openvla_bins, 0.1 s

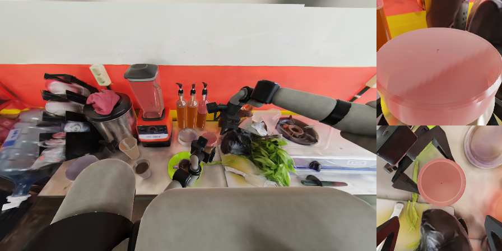R 145 2 564, -34 69 64, -16 -72 68, 89. L 107 105 657, 57 -43 70, 82 41 -41, 84. Base. Camera 636, 1 -70 -71

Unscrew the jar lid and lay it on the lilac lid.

126 131 131 128 128 128 255 128 128 128 128 128 128 120 128 128 128
